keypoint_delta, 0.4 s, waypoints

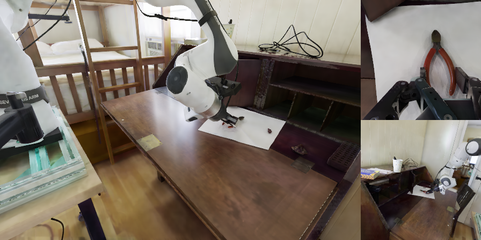R 196 333 607, 60 63 49, 64 0 -77, 49. Camera 354, 0 47 88, 100 0 0

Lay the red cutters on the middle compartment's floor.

R401477618535491468482492529
